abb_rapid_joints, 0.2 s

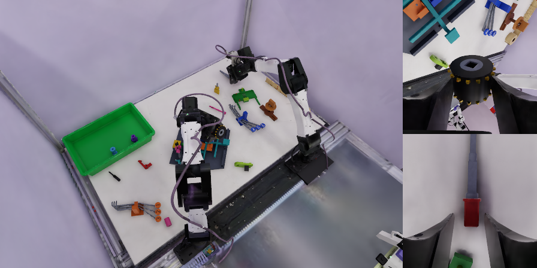R joints -8 134 104 -18 -6 -8, 575 -370 26, 65 3 -76, 4 -100 0, 44. L joints -33 96 81 -46 26 -61, 275 9 191, 14 -61 -78, 31 -72 62, 56. Camera -167 411 1055, 45 -33 -83, -60 -80 0
T_ROB_R: MoveAbsJ [-8.2,134.1,103.6,-18.4,-6.4,-8.5], vmax, fine, tool0;
T_ROB_R: g_MoveTo 43.6;
T_ROB_L: MoveAbsJ [-33.0,95.6,81.2,-45.5,25.9,-60.7], vmax, fine, tool0;
T_ROB_L: g_MoveTo 55.7;

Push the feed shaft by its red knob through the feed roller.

T_ROB_R: MoveAbsJ [-8.3,134.0,103.4,-18.3,-6.3,-8.5], vmax, fine, tool0;
T_ROB_R: g_MoveTo 0.0;
T_ROB_L: g_MoveTo 15.2;
